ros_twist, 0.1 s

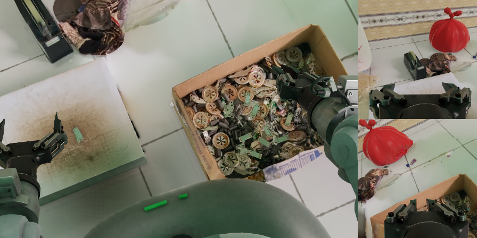R 380 -269 222, 68 11 -72, -16 -94 -30, 20. L 411 209 238, 78 -13 -61, -15 -99 1, 97. Camera 130 3 1272, 19 -6 -98, -27 -96 0

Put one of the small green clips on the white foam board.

right_twist: {linear: {x: -0.043, y: 0.060, z: -0.114}, angular: {x: 0.14, y: 0.86, z: -0.48}}
right_gripper: {position: 0.019}
left_twist: {linear: {x: 0.000, y: 0.000, z: 0.000}, angular: {x: 0.00, y: 0.00, z: 0.00}}
left_gripper: {position: 0.097}
